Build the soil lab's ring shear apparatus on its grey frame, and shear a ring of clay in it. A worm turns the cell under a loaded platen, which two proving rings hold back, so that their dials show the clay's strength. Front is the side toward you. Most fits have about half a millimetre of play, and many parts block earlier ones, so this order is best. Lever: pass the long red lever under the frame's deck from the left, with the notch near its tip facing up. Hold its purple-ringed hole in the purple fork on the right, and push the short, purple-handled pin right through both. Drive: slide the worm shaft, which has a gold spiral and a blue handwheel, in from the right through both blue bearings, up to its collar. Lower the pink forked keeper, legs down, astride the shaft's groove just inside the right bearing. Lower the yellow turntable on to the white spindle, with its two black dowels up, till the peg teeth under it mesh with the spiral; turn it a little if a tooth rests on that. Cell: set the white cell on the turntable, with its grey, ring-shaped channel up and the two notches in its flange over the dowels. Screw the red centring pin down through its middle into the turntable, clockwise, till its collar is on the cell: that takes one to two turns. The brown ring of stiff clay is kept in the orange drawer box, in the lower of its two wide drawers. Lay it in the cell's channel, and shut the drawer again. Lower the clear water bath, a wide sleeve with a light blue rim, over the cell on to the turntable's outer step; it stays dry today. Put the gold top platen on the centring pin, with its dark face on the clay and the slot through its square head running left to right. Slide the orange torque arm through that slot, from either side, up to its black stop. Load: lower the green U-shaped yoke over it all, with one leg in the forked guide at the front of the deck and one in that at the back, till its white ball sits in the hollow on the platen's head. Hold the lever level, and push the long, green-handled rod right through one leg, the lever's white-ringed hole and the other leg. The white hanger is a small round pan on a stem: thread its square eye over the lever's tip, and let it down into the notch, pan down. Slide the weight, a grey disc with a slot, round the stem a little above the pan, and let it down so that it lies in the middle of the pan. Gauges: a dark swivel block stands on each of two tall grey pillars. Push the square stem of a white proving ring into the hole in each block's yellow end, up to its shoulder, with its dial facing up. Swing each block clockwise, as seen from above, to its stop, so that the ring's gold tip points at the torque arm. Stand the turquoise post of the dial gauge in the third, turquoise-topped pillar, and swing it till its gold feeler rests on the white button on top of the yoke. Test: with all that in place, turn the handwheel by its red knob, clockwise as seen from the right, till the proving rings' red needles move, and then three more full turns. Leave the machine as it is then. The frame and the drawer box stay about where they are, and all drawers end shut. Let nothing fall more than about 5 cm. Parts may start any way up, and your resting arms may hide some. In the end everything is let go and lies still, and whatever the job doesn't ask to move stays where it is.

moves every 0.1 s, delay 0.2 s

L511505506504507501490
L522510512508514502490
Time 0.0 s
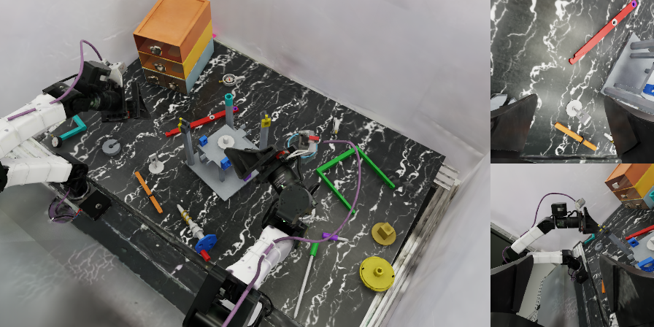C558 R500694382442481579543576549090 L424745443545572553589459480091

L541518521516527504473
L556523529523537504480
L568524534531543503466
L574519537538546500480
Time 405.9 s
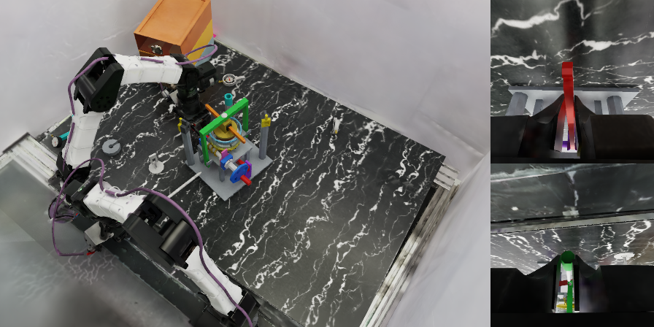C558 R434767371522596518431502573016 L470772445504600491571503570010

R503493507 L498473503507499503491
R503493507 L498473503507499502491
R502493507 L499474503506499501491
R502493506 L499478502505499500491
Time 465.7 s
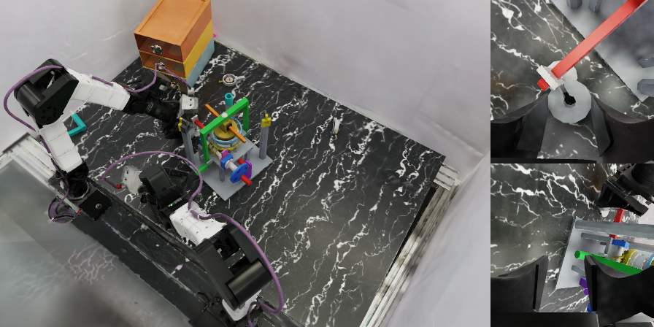C558 R453751393472561574531433567050 L459771448573568506505504400054

L498502497
L498502497
L498502497
L498502497
L498502497
L498502497
L499502497498501501490
L500502496497501501490
L501501497497501501490
L502501497496502501490
L503500498497501501490
L503499499497501501490
L504496500
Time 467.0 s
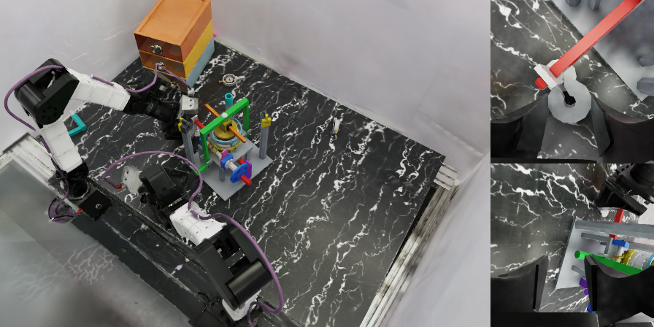C558 R453751393472561574531433567050 L458772448573568505505503400054

L505494501
L505495501
L505495501
L503498500
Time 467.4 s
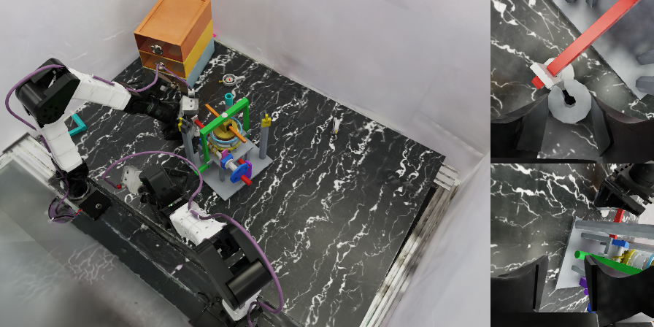C558 R453751393472561574531433567050 L458772448572569504505501400054

L501500498
L500501498
hold
hold
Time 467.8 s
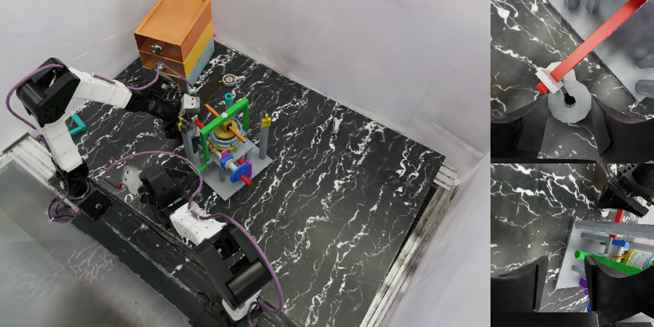C558 R453751393472561574531433567050 L459771448572569504504501400054

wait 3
L501499502
L502499502
L503499503501500499490
L503499503
L503499502
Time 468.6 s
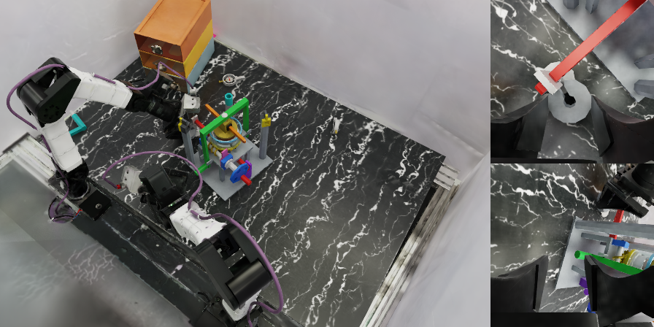C558 R453751393472561574531433567050 L459771448572569503504500400054

L504498503
L504497504
L505497504
L504498504
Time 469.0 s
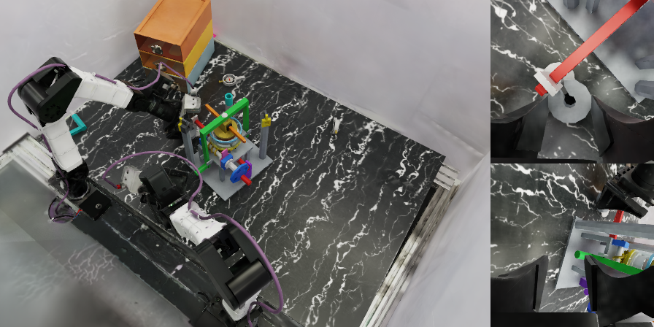C558 R453751393472561574531433567050 L460771448572569503504500400054

L504498503
L504498503
L504498503
L504498503
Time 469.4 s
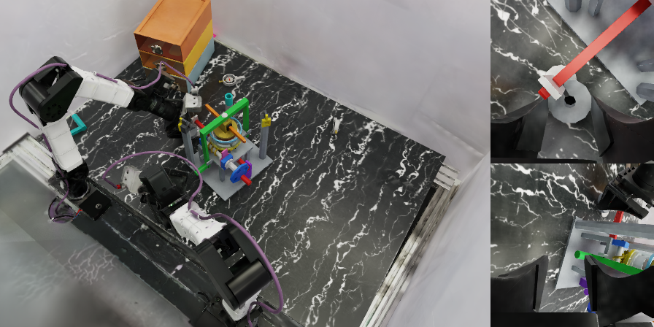C558 R453751393472561574531433567050 L460771448572569503504500400054

L504499503
L505499503
L506498504
L506498505
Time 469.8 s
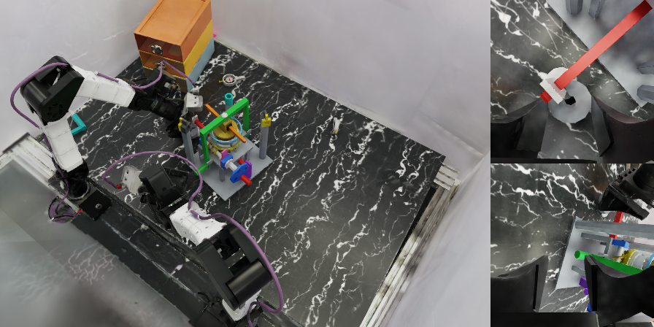C558 R453751393472561574531433567050 L461771449572569503504500400054

L507497506
L507498506
L507498506
L506499505
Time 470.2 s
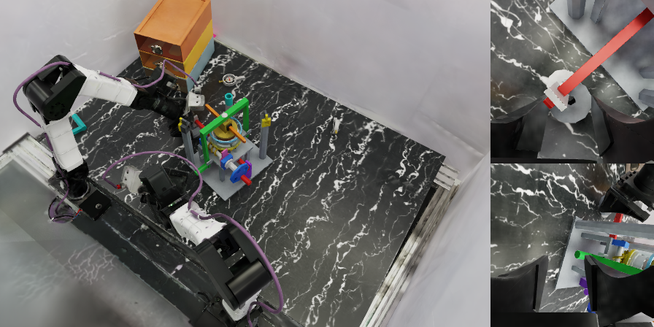C558 R453751393472561574531433567050 L463771450573569503504500400054

L505499505
L505499504
L504499504
L504499504
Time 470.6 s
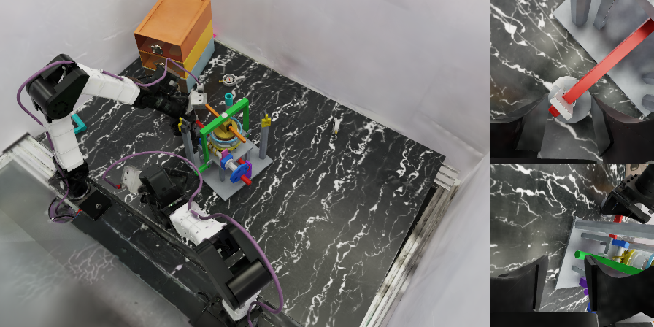C558 R453751393472561574531433567050 L465771451573568503504500400054

L503500504
L502500503
L501500502
hold
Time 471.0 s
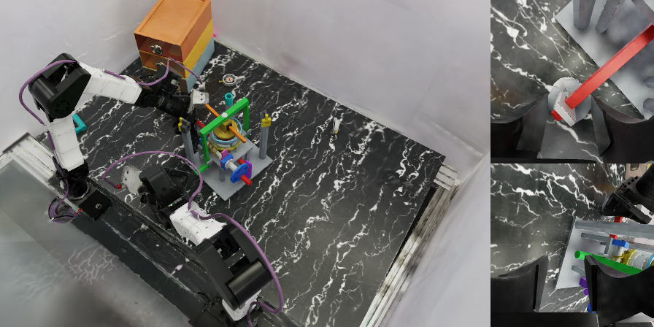C558 R453751393472561574531433567050 L466771452573568503503500400054

L500499502
L499500502
L499500502
L499500502
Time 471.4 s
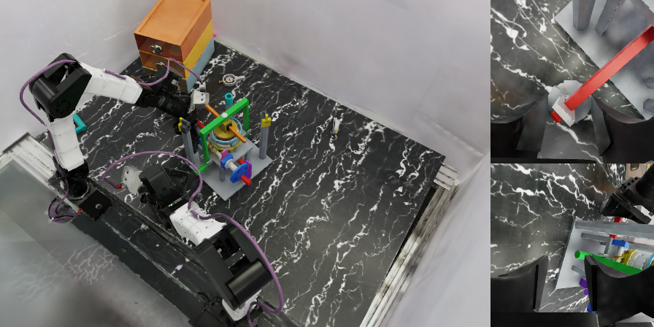C558 R453751393472561574531433567050 L466771451573568502503500400054

L499499502
L499499502
hold
hold
hold
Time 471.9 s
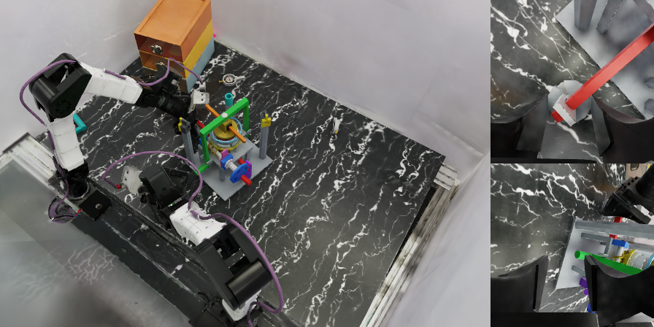C558 R453751393472561574531433567050 L466771452573569503504501400054

hold
L501500500
L501500501501500499490
L501501501
L501501501501501498490
L502502501
L502503501501501497490
L502503501501501497490
L502504500501501497490
L501506500
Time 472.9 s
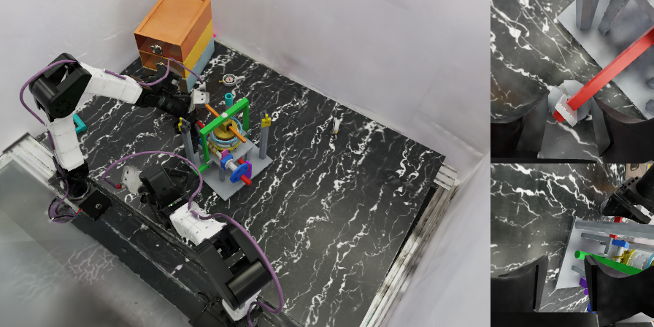C558 R453751393472561574531433567050 L466771452573568504504502400054

L501508500
L500510497
L499510495
L498509494
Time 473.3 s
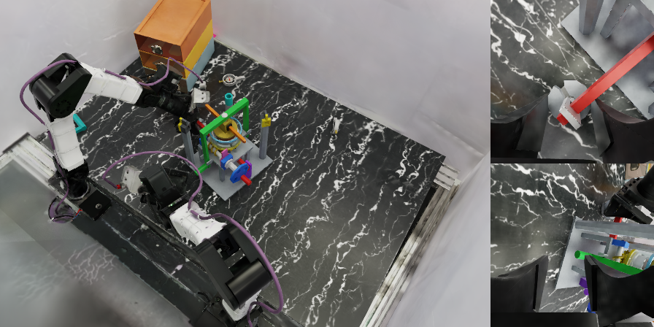C558 R453751393472561574531433567050 L467770453574567505504503400054

L496509494
L495509495
L495509497
L497508499
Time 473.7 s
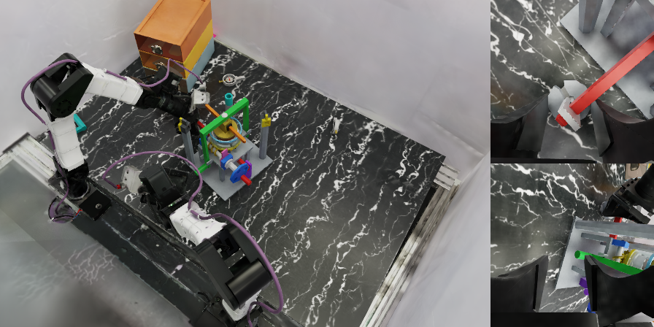C558 R453751393472561574531433567050 L467771453574567505504503400054

L499507501
L501507498
L503507497
L501507495
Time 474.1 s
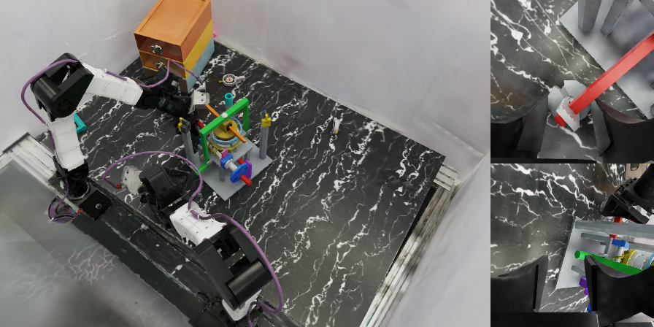C558 R453751393472561574531433567050 L467772453574567505504503400054

L498507495
L497507496
L497507496
L497507496
